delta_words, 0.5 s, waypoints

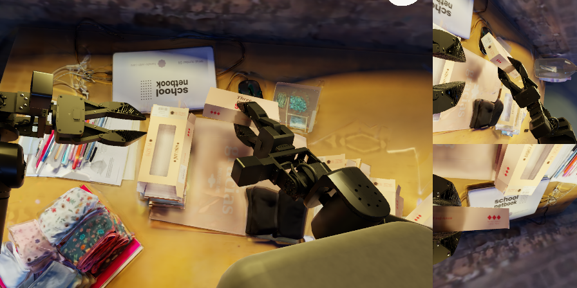R 53 704 311, -47 46 75, 19 -78 60, 34. L -159 636 251, 88 47 10, 12 -2 -99, 29. Camera 869, 0 95 31, 100 0 0

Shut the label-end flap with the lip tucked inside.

R left 16 down 21 near 4 tipnear 32 cw 24 tipleft 24 close 2 L left 32 up 3 near 10 tipleft 2 open 1
